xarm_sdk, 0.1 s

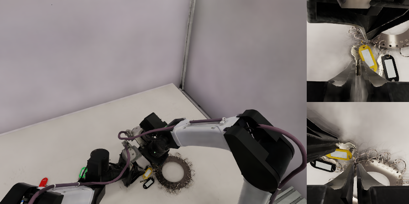R 330 -182 37, 36 22 -91, 53 -85 1, 6. L 337 -134 22, 9 -94 -33, -99 -11 3, 6. Camera -33 0 714, 67 -33 -66, -44 -90 0
right.set_servo_cartesian([329.9, -181.7, 37.4, 179.6, -24.7, 32.4])
right.set_gripper_position(61)
left.set_servo_cartesian([337.2, -133.7, 21.8, 175.6, -70.7, -79.8])
left.set_gripper_position(61)

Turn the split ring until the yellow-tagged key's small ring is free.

right.set_servo_cartesian([346.2, -176.0, 41.4, 179.2, -42.2, 34.7])
right.set_gripper_position(0)
left.set_servo_cartesian([336.6, -126.9, 21.9, 176.3, -70.8, -80.4])
left.set_gripper_position(0)
